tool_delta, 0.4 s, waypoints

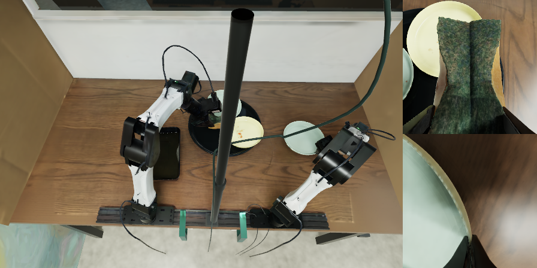R 515 908 468, -12 95 30, 44 32 -84, 3. L 40 768 544, 66 75 -4, -3 -2 -100, 49. Camera 959, 0 85 53, 100 0 0

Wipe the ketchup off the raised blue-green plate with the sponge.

R496510520502497502497 L500500500501500499495
